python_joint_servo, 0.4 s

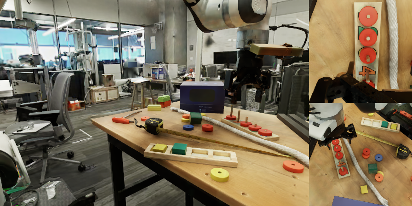R joints 3 29 -5 -92 3 119 -68, 678 -18 93, -2 -1 -100, -90 43 1, 83. Camera 63 -305 233, 62 75 -21, 77 -64 -2
arm.servo_j([0.052, 0.500, -0.094, -1.605, 0.061, 2.074, -1.190])
arm.gripper.move(0.083)

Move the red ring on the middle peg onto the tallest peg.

arm.servo_j([0.039, 0.531, -0.084, -1.549, 0.070, 2.063, -1.216])
